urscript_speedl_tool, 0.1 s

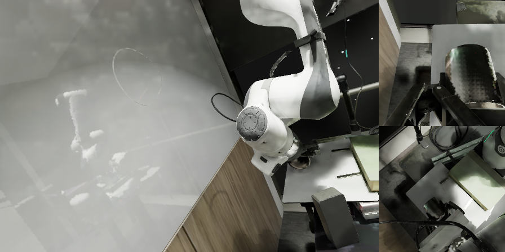R 231 354 573, 43 69 59, 83 -4 -56, 62. Camera 445, -9 18 98, 90 43 0

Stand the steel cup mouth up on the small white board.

speedl(in_tool([-0.014, -0.003, 0.016, -0.24, -1.00, -0.17]), a=5)
rq_move(191)
